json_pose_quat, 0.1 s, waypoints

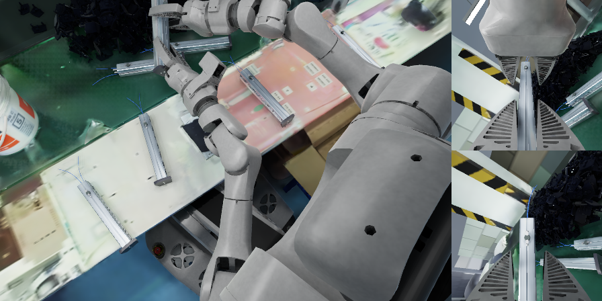R 463 -266 229, 88 24 -41, -25 -51 -82, 61. L 407 -209 211, 94 -32 -10, -26 -51 -82, 39. Base. Camera -76 102 834, 23 -28 -93, -76 -65 0
{"right": {"position": [0.463, -0.266, 0.229], "rotation": [0.348, -0.764, 0.352, -0.414], "gripper": 0.061}, "left": {"position": [0.407, -0.209, 0.211], "rotation": [0.214, -0.591, 0.449, -0.635], "gripper": 0.039}, "base": [0.000, 0.000, 0.000]}

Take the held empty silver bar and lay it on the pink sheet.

{"right": {"position": [0.469, -0.266, 0.229], "gripper": 0.021}, "left": {"position": [0.410, -0.206, 0.210], "rotation": [0.215, -0.590, 0.450, -0.635], "gripper": 0.000}}
